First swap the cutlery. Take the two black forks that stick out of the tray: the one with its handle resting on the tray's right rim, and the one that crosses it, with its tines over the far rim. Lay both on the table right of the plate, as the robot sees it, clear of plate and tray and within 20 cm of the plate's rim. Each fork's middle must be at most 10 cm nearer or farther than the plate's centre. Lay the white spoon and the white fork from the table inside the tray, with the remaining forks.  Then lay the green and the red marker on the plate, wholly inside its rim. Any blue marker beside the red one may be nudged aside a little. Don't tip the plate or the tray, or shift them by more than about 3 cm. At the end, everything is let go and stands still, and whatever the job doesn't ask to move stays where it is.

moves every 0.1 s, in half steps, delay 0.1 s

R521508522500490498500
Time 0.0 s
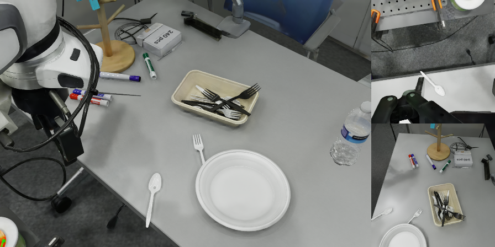C548 R448630353492600503434493575089e391543251

R539516544500478498500
R537514540500480498500
R548518551496474498492
R557518562496470498492
R569520573498464498493
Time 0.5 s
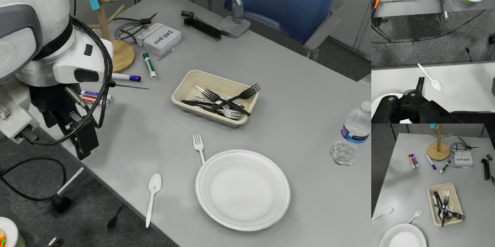C548 R453633359495600503426494567081e396539257

R555516560496472500500
R558520564496472500495
R562520567496468498495
R569522577498464498500
R555518562498472498500
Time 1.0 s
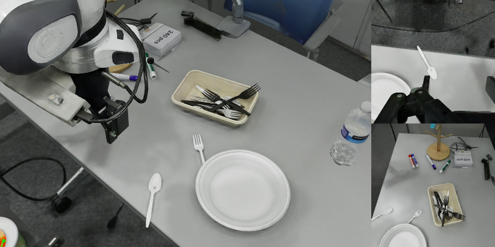C548 R463637369496600502415496552076e406532271

R558520564496472498495
R562522567496468498495
R569524577498464498500
R558520564498472498500
R560524566498470498495
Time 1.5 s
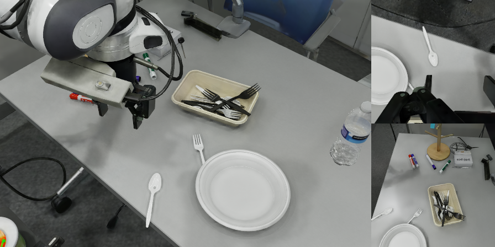C548 R472641380497600500407497537071e417530284

R564526569498468498495
R571526576498464496500
R560522564498472498500
R562524567496470498495
R564526569496468498495
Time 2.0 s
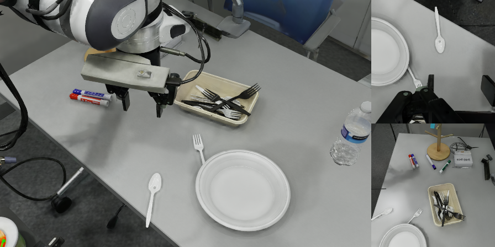C548 R481646390498600499402498520065e426531297

R571528576498464496500
R562524565498472496500
R564528567498470496495
R568530569498468496495
R573530576498464496500
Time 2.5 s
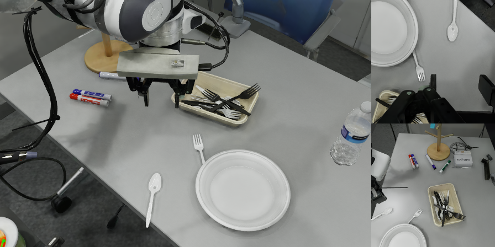C548 R490651400500600497400500502055e435534309

R564526563498472498500
R566528565498472498495
R570530566496470496495
R577532572496466496500
R565526561496472498500
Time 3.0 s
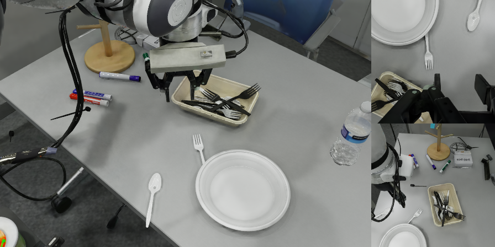C548 R501658412502600497402501482050e444542321

R567528561496472498495
R570530562494468499495
R572532568494466499500
R561526557494472499500
R563528559494472499495
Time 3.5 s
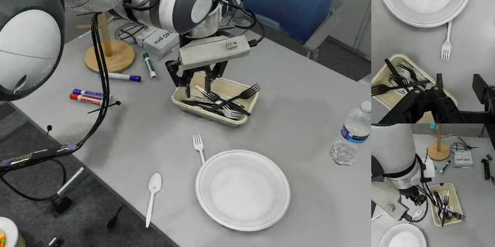C548 R510663421504600496406502467045e451550330

R566530563494470501495
R571532570494466501500
R559526560494472501500
R559528560494474501495
R557528556496474500495
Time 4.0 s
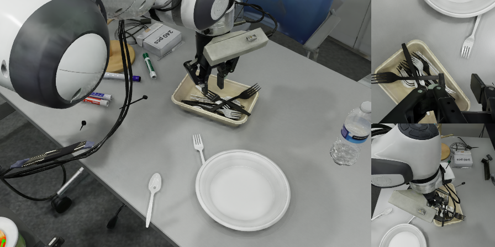C548 R519670431505600494413501451039e457561338

R555524554496476500500
R550520549496478500500
R545516541496482500500
R536510534498486500500
R531506529498488500500
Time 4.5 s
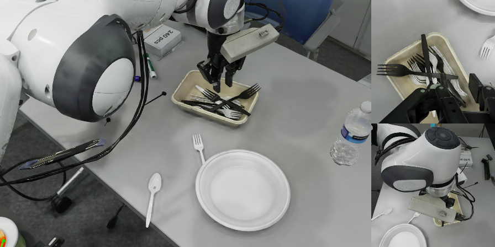C548 R525674438506600493419501441035e461572344

R527504523498488500500
R525502521498488500500
R524502519498490500500
R522502520498490500500
R522504518498490500500
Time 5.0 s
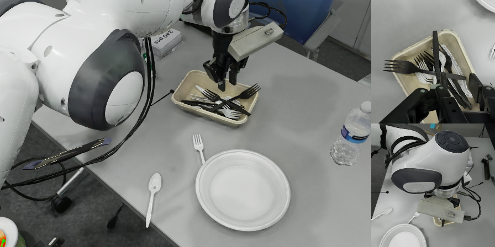C548 R528676441506600493422500437035e463578347

R520502514498492500500
R515498510498494500500
R513496507
R511492505
R508492503
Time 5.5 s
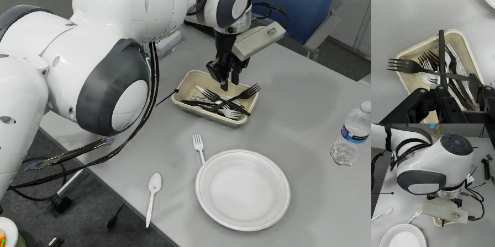C548 R529677442506600493423500436035e464582348

R508492503
R506494503
R504496502
hold
hold
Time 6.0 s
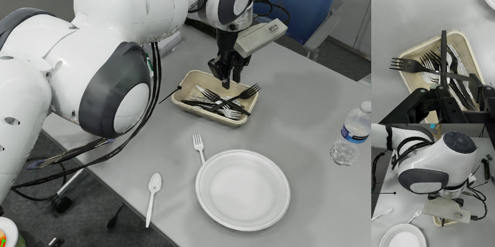C548 R530676443507599492424500435035e464584348

hold
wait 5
R511528505500498498500
R521554510500494498500
R521554512500494498500
R521566512502494498500
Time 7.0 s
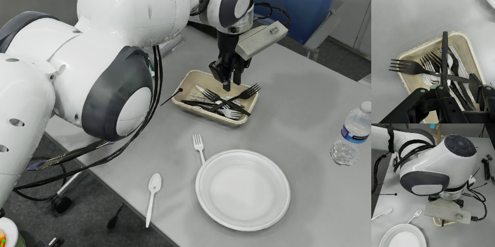C548 R531681443507599491426499433035e465587349

R521566512504496498500
R522562514504496498500
R520550514504496498500
R518542514506498495500
R516536514506498495500
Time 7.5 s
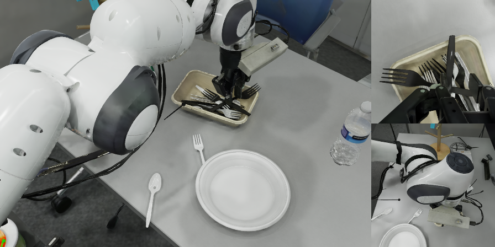C548 R533692443506599491427498432035e467595350

R514528513506498495500
R513524511
R513522509
R511522509
R511518509
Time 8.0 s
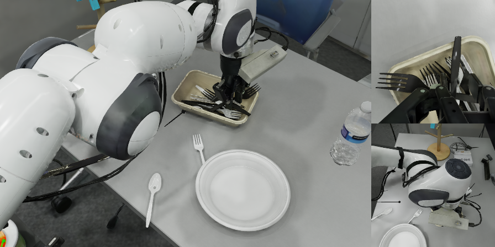C548 R534696443507599491427499431035e467597351

R509514505
R506508501
R504504502
R504504502
R502504500
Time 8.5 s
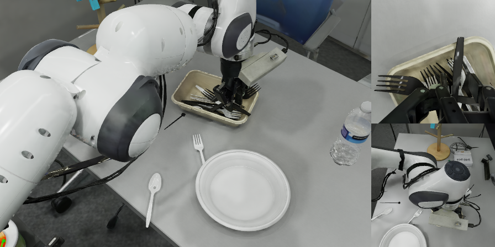C548 R534697443507599492427499431035e467598351

hold
hold
hold
hold
R502498496
R502494496
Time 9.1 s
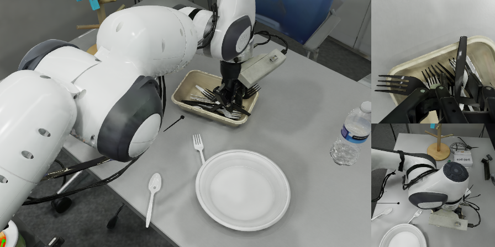C548 R534699443508599493428501431035e467598351

R500490496
R498490498
R498494498
hold
hold
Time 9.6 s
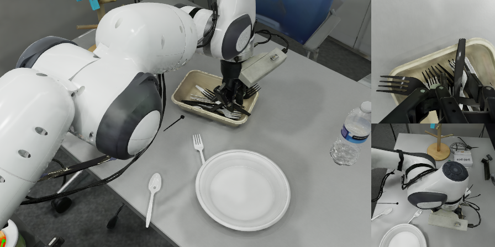C548 R535697443508599493428501431035e467596350

R498504500
hold
hold
hold
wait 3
R500500502500502500466
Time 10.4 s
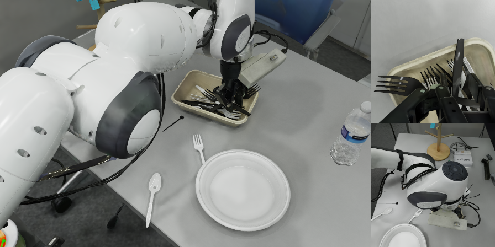C548 R534698443508599493428501431035e467596350

R500500502500502500466
R500500502500502500468
R500500502500502500478
R500500502500502500489
R500500502500502500492
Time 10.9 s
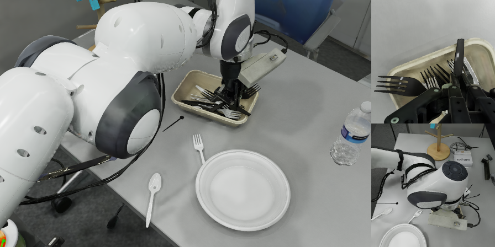C548 R534698443508599493428501431009e467596350

R500500502500502502492
R500500502500500502492
hold
hold
hold
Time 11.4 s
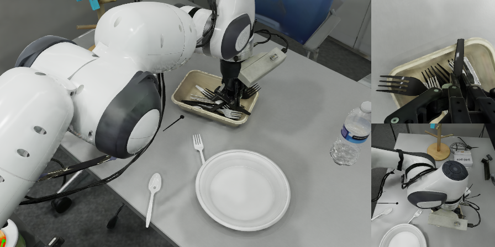C548 R534697443509599493427501431009e467596350

R500504500
R500504500
R500504502
hold
hold
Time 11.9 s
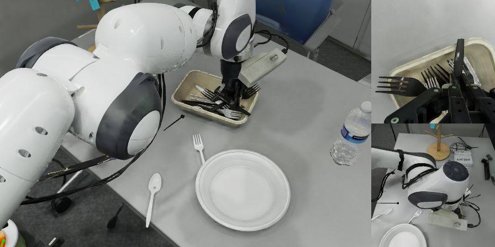C548 R534698443508599493427501432009e467597351

hold
hold
hold
hold
R496468496
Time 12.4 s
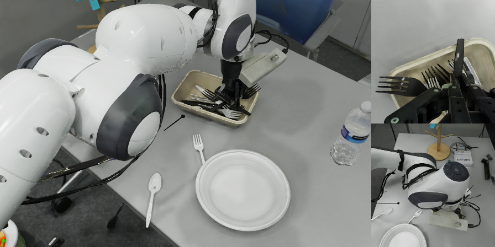C548 R535698443508599493427501431009e467596350

R493436491
R501404472500504500492
R508380449500508500492
R515400420504524500492
R518428395506540499492
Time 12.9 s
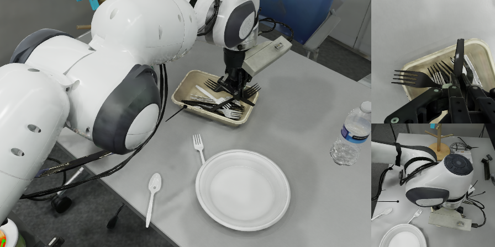C548 R537685442509599495426503433009e467589348

R519462381508546499492
R516484373508548499492
R508494378508544499492
R506496380508542499492
R504492381508542497492
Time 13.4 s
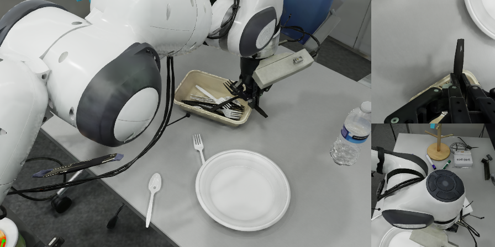C548 R545681425507600498411505454009e469574339

R503490387508542497492
R503490385510542497492
R505492385510544499492
R503492387510542499492
R505494387510542499492
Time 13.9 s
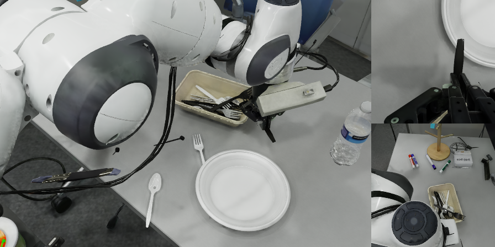C548 R550682408507600501403507477009e469565331

R505496387510542499492
R504498393510540499492
R506500391510542499492
R506500391510542499492
R504500395510542499492
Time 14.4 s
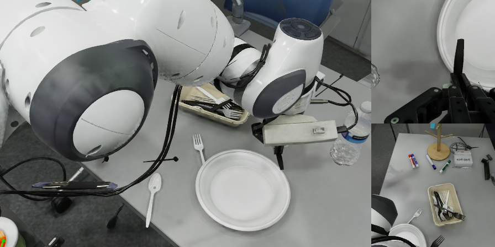C548 R556684391507600505400507501009e470560324

R506502395510542501492
R506504395510542501492
R506504397508542501492
R506508395508542501492
R506508397510542501492
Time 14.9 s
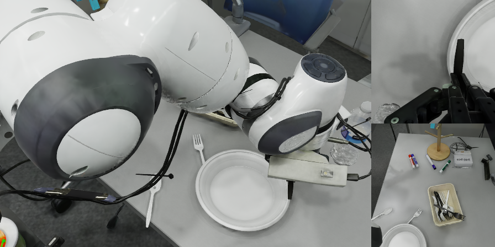C548 R561688374507599509403504525009e472558318

R504508399510540501492
R505512403510544501492
R503516407510548503492
R501534425508538501492
R499548442504524500492
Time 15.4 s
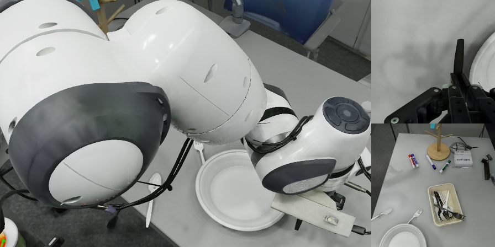C548 R566692358507599514412500548009e476558314

R497556458502514498492
R495546476500508498492
R492542487502506498492
R495534493
R497530494
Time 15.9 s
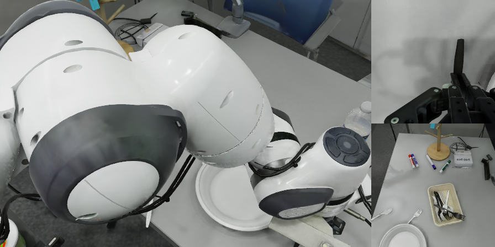C548 R566702354507599513414499552009e479562313

R499524494
R501522494
R501520494
R501520494
R501518494
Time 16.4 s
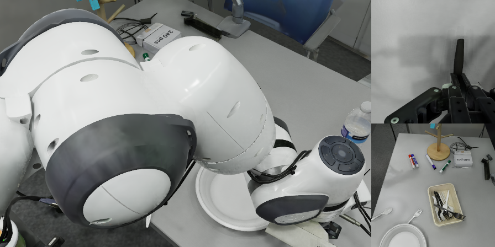C548 R566706354507599514415499552009e481564313

R497512490
R493506489
R493502489
R493498491
R493498491
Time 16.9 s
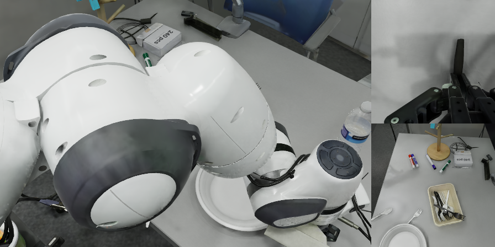C548 R566707354507599514415499552009e482565313

R493498491
R493498489
R493498489
R491498489
R491498491
R491496493
R491496493
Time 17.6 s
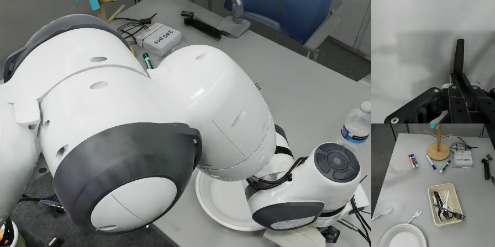C548 R566707353509599514415500553009e482565313

R491496495
R494496497
R498494500
R500494502
R502496504
